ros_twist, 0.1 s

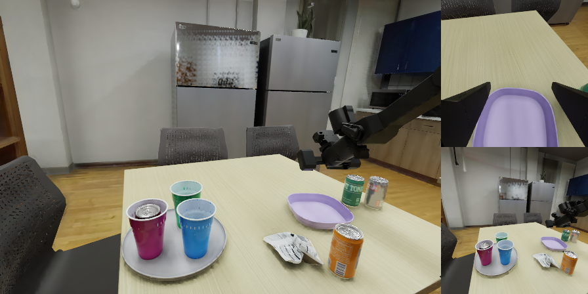R 504 -147 150, 74 -22 -64, -28 -96 1, 85. Camera 19 425 393, 88 -39 -26, -40 -92 3

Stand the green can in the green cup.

twist: {linear: {x: -0.108, y: -0.338, z: -0.016}, angular: {x: -0.01, y: -0.02, z: -0.70}}
gripper: {position: 0.085}
